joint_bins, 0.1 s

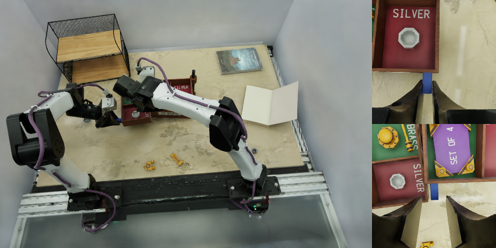R joints 58 123 118 -60 35 52, 320 73 161, 64 -2 -76, -3 -100 0, 38. L joints 7 98 61 -52 53 90, 301 224 85, 9 -80 -59, -99 -12 1, 12. Camera -166 -35 902, 47 -3 -88, -8 -100 -1

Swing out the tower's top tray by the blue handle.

128 129 128 128 128 127 108 128 128 128 128 128 128 0
